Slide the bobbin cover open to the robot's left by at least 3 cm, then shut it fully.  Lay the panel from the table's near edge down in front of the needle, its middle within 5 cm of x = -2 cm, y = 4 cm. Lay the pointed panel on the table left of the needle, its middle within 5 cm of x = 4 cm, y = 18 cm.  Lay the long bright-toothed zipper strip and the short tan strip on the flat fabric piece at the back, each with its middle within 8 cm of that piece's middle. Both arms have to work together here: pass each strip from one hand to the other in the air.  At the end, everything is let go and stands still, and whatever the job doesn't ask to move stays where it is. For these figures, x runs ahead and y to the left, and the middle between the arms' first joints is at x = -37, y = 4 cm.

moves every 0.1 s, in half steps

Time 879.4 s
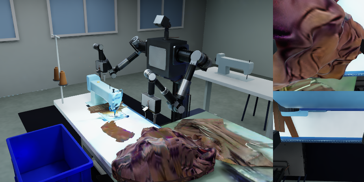C520 R425667788500600498444502583082e447667831 L527680602499600500445499584082e579671631

L483482518498512503460
R502500497 L469466535494526508460
R502500497 L463460540495530511476
L463460540495528511486
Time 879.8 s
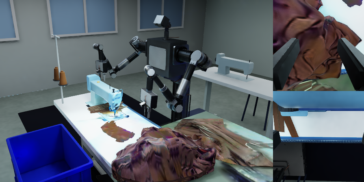C520 R425667788500600498444502583082e447667831 L521673609492600498461498592035e575669632

L463460540495528511500
L464460539494530508500
L480478523497516505500
L496496507
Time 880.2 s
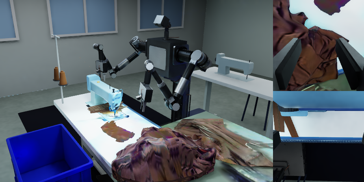C520 R425667788500600498444502583082e447667831 L514667616486599498477499597033e571667632

hold
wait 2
L496504502500502500500e502502501
L482514509501510503500e505506503
L464528521503518507500e511514509
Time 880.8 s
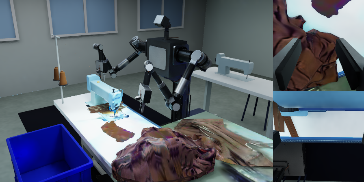C520 R425667788500600498444502583082e447667831 L511669617484599499481498598033e572668633

L450544534505526511500e517520514
L439554548505534513500e523526520
L432564562506538516500e526528522
L427570576508540520500e531530526
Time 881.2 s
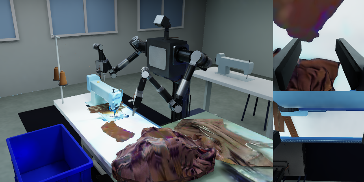C520 R425667788500600498444502583082e447667831 L496681628472596509508493599033e577673637

L426574588510542521500e533532530
L430576597510542524500e535532533
L436572606511540527500e540532534
L444568612513536528500e540530534
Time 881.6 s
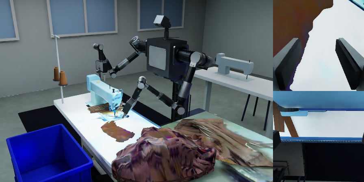C520 R425667788500600498444502583082e447667831 L480695650458587527541491591033e584679644

L451564612513532528500e540528534
L459558607513528528500e538526533
L467548599511524527500e535522531
L476542590509518523500e533520530
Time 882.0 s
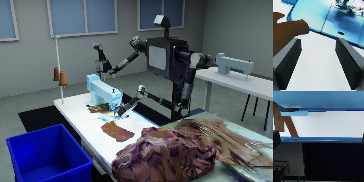C520 R425667788500600498444502583082e447667831 L470706672447573543560496580033e592685650

L482534577508514520500e528516526
L488526562508510517500e524512521
L493520543504506512500e519508515
L496512524503504507500e511504509
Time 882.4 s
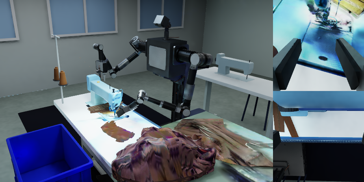C520 R425667788500600498444502583082e447667831 L467711684442565550565500576033e596687654

L501506510e504502505
hold
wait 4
L500502500
L500506500497500501500
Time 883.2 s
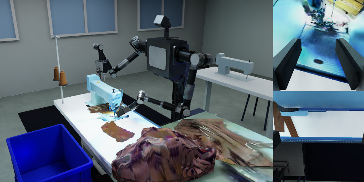C520 R425667788500600498444502583082e447667831 L467712684442564551566500575033e596687655

L500506500
L500504500
L502504501
L501506503
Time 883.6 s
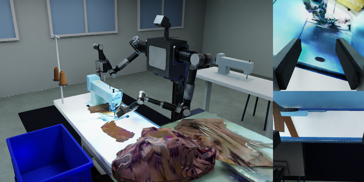C520 R425667788500600498444502583082e447667831 L467713684442564550565500576033e597687655

L499506502
hold
L500502500
L500504500
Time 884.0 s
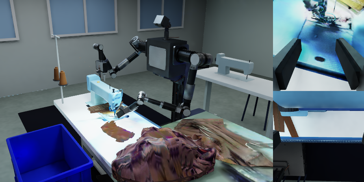C520 R425667788500600498444502583082e447667831 L467713684442564550566501576033e597687655

L500506500
L500506500
L500504500
L500500500
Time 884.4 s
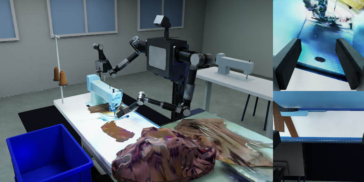C520 R425667788500600498444502583082e447667831 L467714684442564550565500576033e597688655

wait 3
L500504500
L500508500
L504506493
L509502487
L509502487
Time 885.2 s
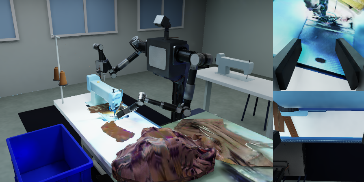C520 R425667788500600498444502583082e447667831 L467714684441563550565501576033e598688655

L511502488
L509502489
L507502490
L507502490
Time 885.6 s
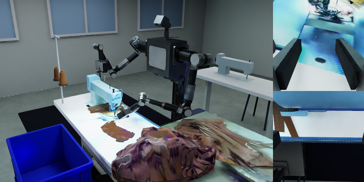C520 R425667788500600498444502583082e447667831 L469714681441563550565500576033e599688654

L507502490
L506502492
L506502494
L506502494
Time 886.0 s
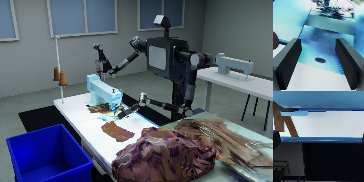C520 R425667788500600498444502583082e447667831 L470714680441563550565501576033e600688653

L504502493
L504502493
L504502493
L503502495
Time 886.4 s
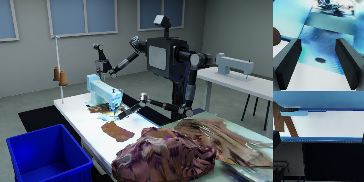C520 R425667788500600498444502583082e447667831 L471714679441563551565500576033e601688652

L505502496
L505502496
L503500495
L503502495
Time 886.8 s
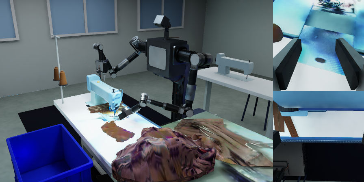C520 R425667788500600498444502583082e447667831 L471714678441563550565500576033e601688652

L505502496
L503502495
L503502495
L503500495
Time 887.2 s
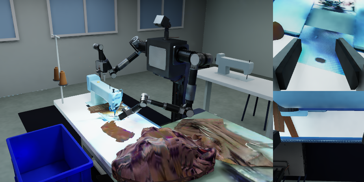C520 R425667788500600498444502583082e447667831 L472714677441563550565500576033e602688651

L504502498
hold
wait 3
L494502508
L489502517
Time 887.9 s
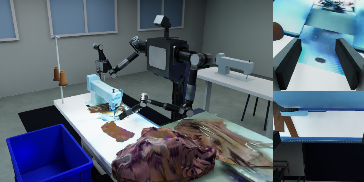C520 R425667788500600498444502583082e447667831 L471714678441563550565500576033e601688652

L487502520
L487502520
L485500522
L487500523
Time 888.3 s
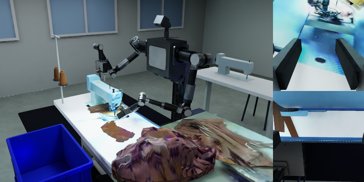C520 R425667788500600498444502583082e447667831 L468714683441563550565500576033e599688654

L491502513
L494502508
L496502507
L497502505
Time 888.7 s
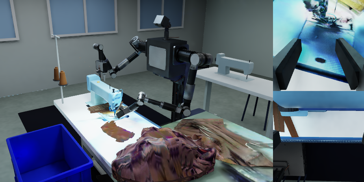C520 R425667788500600498444502583082e447667831 L467714684441563550565500576033e597688656

hold
hold
L499496502
L497490505
L514458486501500498517
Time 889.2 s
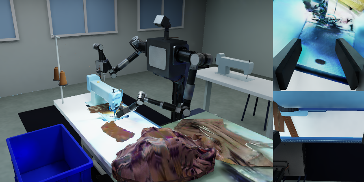C520 R425667788500600498444502583082e447667831 L468712685442564551566500575039e597687655

L531426468501500498517
L541416457501502503500
L549420456502506504500
L551422464505516503500
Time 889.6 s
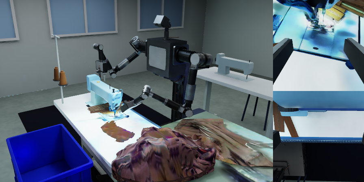C520 R425667788500600498444502583082e447667831 L478695678445563555570498572049e599686647

L551422474508526506500
L549424477509530508500
L547426481509530508500
L546428482509530508500
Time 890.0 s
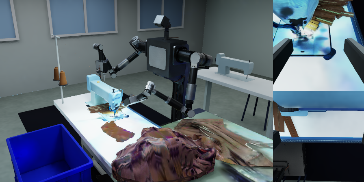C520 R425667788500600498444502583082e447667831 L489679675456555571585498553049e598680634

L546428482512530508500
L546428482512530508500
L547428484509532508500
L524460490505516503500
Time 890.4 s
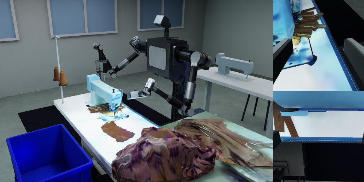C520 R425667788500600498444502583082e447667831 L499664672471546584594500533049e595675626

L500490493
L500500500
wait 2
R505506489e506504492
R519520465502506501500e521514468
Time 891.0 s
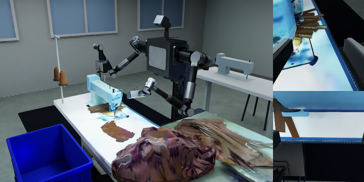C520 R426668786500600498445501584082e449668828 L499663671471546584594500533049e595674625

R543536432505514503500e541526439
R568544403505518503500e561532416
R586544387503518507500e581534400
R601536378501520510500e600532394
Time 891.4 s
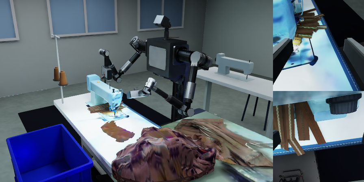C520 R440677765494600502459496591082e463674811 L499663671471546584594500533049e595674625

R616522378499522512500e611522392
R621506384495520511500e616512399
R614492398492518512500e613504414
R600482420491518511500e599498432
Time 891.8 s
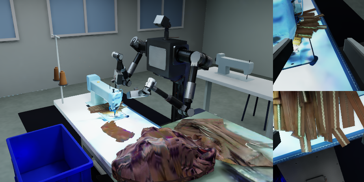C520 R463678743484599500476496597082e485677792 L499663671471546584594500533049e595674625

R579480440490512508500e576494452
R548486465492506504500e548496472
R518494488e518498491
R504500498
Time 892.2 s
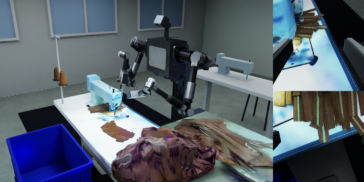C520 R472676736481598497480500598082e495676786 L499663671471546584594500533049e595674625

hold
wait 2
R497510498501500503500e503504507
R487536494500502507500e513516523
R482568491501504510500e526530547
